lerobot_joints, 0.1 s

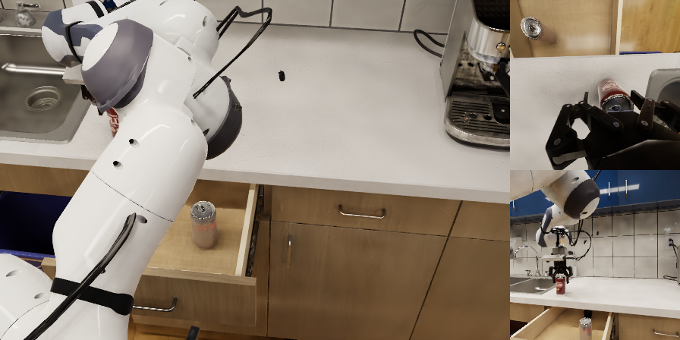R joints 143 -55 -118 -91 -53 112 37, 672 113 257, -1 -2 -100, 3 100 -2, 87. Camera -301 -270 1062, 71 6 -70, 8 -100 0
{"j1.pos": 143.2, "j2.pos": -55.2, "j3.pos": -117.7, "j4.pos": -91.0, "j5.pos": -52.5, "j6.pos": 111.6, "j7.pos": 37.2, "grip.pos": 100}

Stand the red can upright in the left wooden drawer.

{"j1.pos": 143.9, "j2.pos": -56.7, "j3.pos": -117.8, "j4.pos": -89.8, "j5.pos": -53.0, "j6.pos": 112.1, "j7.pos": 37.4, "grip.pos": 100}
